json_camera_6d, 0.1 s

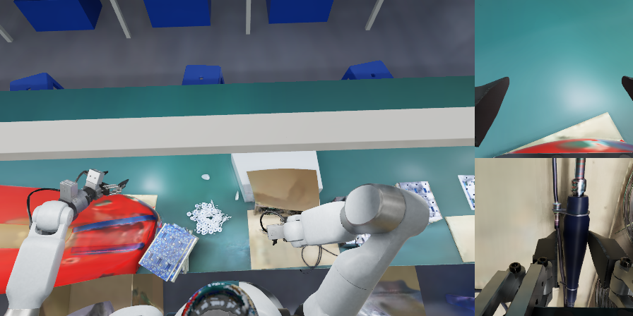R 189 295 1126, -1 22 97, -10 -97 22, 29. L -479 71 1080, 31 -38 87, 93 32 -19, 98. Camera 1175, -2 -47 -88
{"right": {"position": [0.189, 0.295, 1.126], "rotation": [-0.995, 0.099, -0.028, -0.102, -0.970, 0.221], "gripper": 0.029}, "left": {"position": [-0.479, 0.071, 1.080], "rotation": [0.204, -0.870, -0.449, 0.929, 0.317, -0.192], "gripper": 0.098}}

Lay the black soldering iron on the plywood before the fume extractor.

{"right": {"position": [0.185, 0.290, 1.141], "rotation": [-0.990, 0.131, -0.045, -0.138, -0.966, 0.218], "gripper": 0.010}, "left": {"position": [-0.479, 0.071, 1.080], "rotation": [0.204, -0.870, -0.449, 0.929, 0.317, -0.192], "gripper": 0.098}}
